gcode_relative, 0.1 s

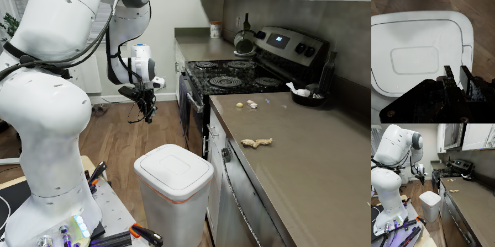R 451 391 -66, 3 2 -100, -9 100 1, 15. Camera -30 -498 445, 55 69 -47, 78 -62 0

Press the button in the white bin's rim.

G91 G1 X4.2 Y8.7 Z-10.6 A0.2 B0.0 C0.0 S13.1
